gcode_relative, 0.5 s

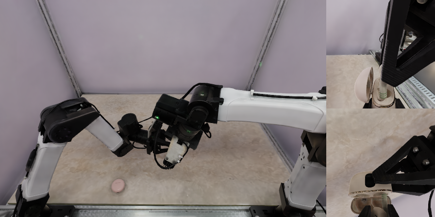R 188 -61 196, 43 10 -90, 37 89 27, 18. L 196 -45 150, -37 -93 6, -91 38 17, 23. Camera -179 -11 642, 77 1 -64, 1 -100 -1

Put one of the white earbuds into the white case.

T1 G91 G1 X5.2 Y2.3 Z-1.3 A0.0 B0.0 C0.0 S14.5
T2 G91 G1 X0.0 Y0.0 Z0.0 A0.0 B0.0 C0.0 S16.5
